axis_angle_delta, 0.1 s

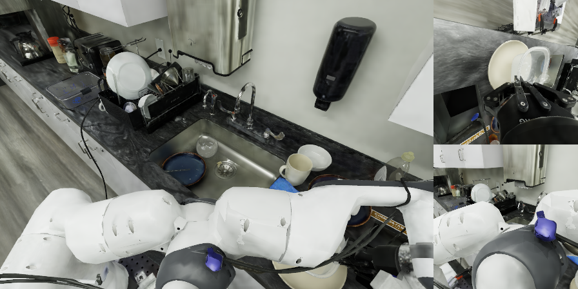R 381 -552 116, 6 55 -83, 10 83 55, 5. Camera 35 -391 744, 60 38 -70, 54 -84 0

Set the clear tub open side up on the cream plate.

position: 0.0 -0.7 0.2; rotation: -0.30 -0.16 -0.94 1.5; gripper: 0.0
